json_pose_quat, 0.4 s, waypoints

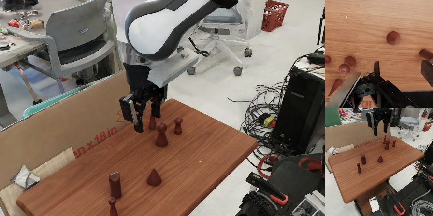R 572 46 175, -9 -1 -100, -16 99 1, 65. Camera 74 507 703, 57 -58 -58, -72 -70 0
{"arm": {"position": [0.572, 0.046, 0.175], "rotation": [0.045, 0.079, -0.996, 0.001], "gripper": 0.065}}

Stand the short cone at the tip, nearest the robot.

{"arm": {"position": [0.545, 0.055, 0.108], "rotation": [-0.002, 0.000, -1.000, -0.003]}}
